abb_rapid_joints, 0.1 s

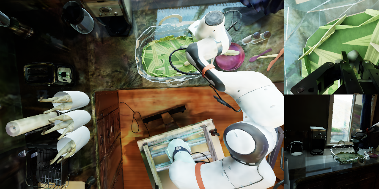R joints -56 58 45 -81 -53 117 -60, 642 -314 232, -8 -13 -99, -89 45 1, 15. Camera 490 51 1066, -4 9 -100, -31 -95 -7
MoveAbsJ [-55.8,58.2,45.3,-80.6,-53.1,116.8,-60.5], vmax, fine, tool0;
g_MoveTo 15.5;

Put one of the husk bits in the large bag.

MoveAbsJ [-55.9,57.5,44.8,-82.2,-53.8,117.5,-58.5], vmax, fine, tool0;
g_MoveTo 0.2;
